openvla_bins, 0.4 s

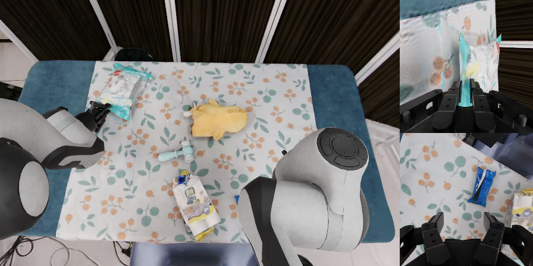R 198 145 638, 0 38 92, -89 42 -18, 60. L -351 -91 906, 32 -50 80, 22 -78 -58, 12. Camera 842, 0 -38 -92

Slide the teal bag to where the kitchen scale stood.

128 128 128 128 128 128 180 123 147 113 129 133 138 0
